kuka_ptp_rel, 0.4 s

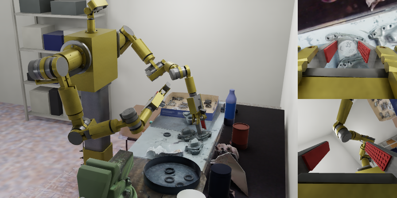R joints -80 95 -98 101 96 -75 -119, 434 -46 317, 5 97 25, -66 22 -71, 82. L joints -138 -104 150 -59 -22 81 -43, 619 94 47, 31 -10 -95, -25 -97 2, 51. Camera 947 -1674 879, -32 88 -34, 94 34 0

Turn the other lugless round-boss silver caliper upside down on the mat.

R: GRIP(82.6)
L: PTP_REL {A1 -0.33, A2 -0.07, A3 -0.28, A4 -0.36, A5 -0.12, A6 0.51, A7 -0.26}
L: GRIP(11.0)
